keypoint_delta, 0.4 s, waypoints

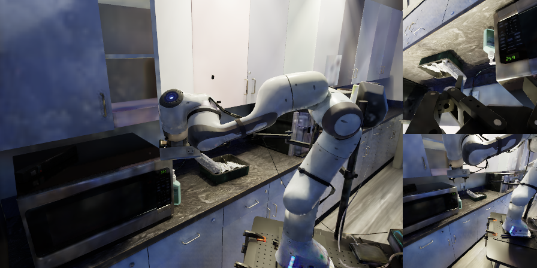R -87 385 896, -1 78 63, -99 6 -9, 87. Camera 999, 0 32 95, 100 0 0

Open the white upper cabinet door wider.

R298482528545431526549420589
